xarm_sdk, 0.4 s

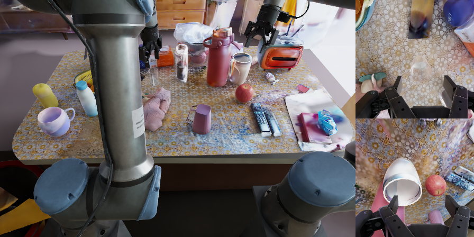R 617 -304 175, -30 27 -92, -86 -49 13, 80. L 628 134 121, 0 0 -100, 86 -50 0, 72. Camera -219 33 657, 68 -1 -73, -2 -100 -1
right.set_servo_cartesian([616.6, -304.1, 175.1, 171.7, 22.0, -63.3])
right.set_gripper_position(776)
left.set_servo_cartesian([627.9, 134.1, 120.6, -179.8, 0.1, 59.7])
left.set_gripper_position(697)

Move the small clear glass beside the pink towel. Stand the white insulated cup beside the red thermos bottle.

right.set_servo_cartesian([609.9, -298.0, 156.5, 171.7, 21.9, -63.3])
right.set_gripper_position(403)
left.set_servo_cartesian([627.6, 134.1, 98.8, -179.8, 0.1, 59.7])
left.set_gripper_position(694)
